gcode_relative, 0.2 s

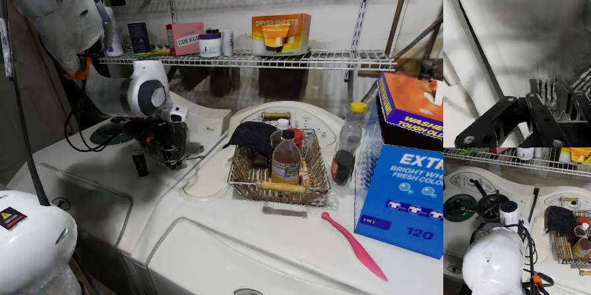R 457 125 18, 1 0 -100, 30 95 0, 24. Camera -18 -371 463, 74 45 -51, 49 -87 -6

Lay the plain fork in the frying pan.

G91 G1 X4.5 Y-4.1 Z15.7 A0.0 B0.0 C0.0 S0.0
